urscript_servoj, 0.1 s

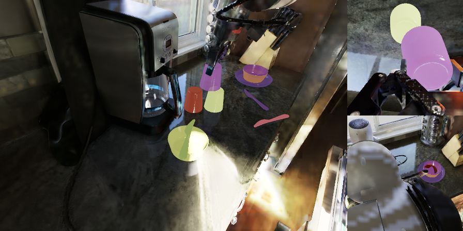R joints 2 -5 -5 -131 2 138 -15, 555 -20 171, 19 3 -98, -18 98 -1, 62. Camera 264 531 430, 51 -61 -61, -76 -65 2
servoj([0.0376, -0.0816, -0.0847, -2.2858, 0.0338, 2.4158, -0.2577])
rq_move(76)

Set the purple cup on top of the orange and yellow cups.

servoj([0.0341, -0.0038, -0.0898, -2.2387, 0.0508, 2.4347, -0.2789])
rq_move(191)
